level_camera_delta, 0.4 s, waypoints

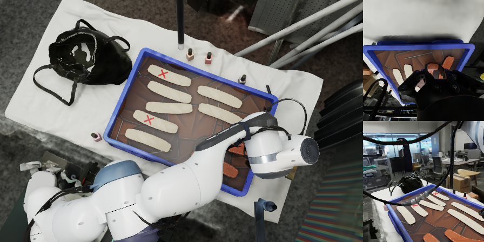R 245 1128 144, -26 96 12, -39 1 -92, 41. Camera 1272, 0 97 22, 100 0 0

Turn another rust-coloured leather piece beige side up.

R490396488487500472484
